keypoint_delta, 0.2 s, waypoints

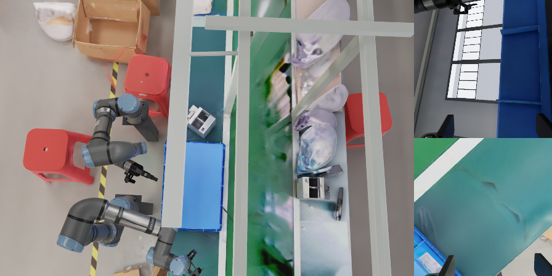R -108 1907 -262, 6 100 -6, -69 0 -72, 87. L -320 2066 190, 85 -31 -44, 29 95 -10, 87. Camera 2127, 0 98 21, 100 0 0

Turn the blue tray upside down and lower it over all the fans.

done
